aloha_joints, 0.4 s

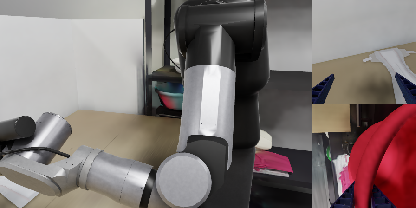R joints -1 -119 92 -128 14 43 16, -41 -620 134, 5 -53 -84, -1 -84 53, 24. L joints -8 32 12 -101 59 34 118, 539 324 230, 93 -25 -26, -26 -97 -2, 103. Camera -19 725 520, 24 -93 -29, -97 -25 0
[-0.133, 0.559, 0.210, -1.767, 1.026, 0.594, 2.061, 1.00, -0.016, -2.068, 1.598, -2.233, 0.248, 0.753, 0.279, 0.24]

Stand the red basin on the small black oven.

[-0.133, 0.559, 0.210, -1.767, 1.026, 0.594, 2.061, 1.00, -0.015, -2.063, 1.596, -2.191, 0.220, 0.743, 0.286, 0.00]
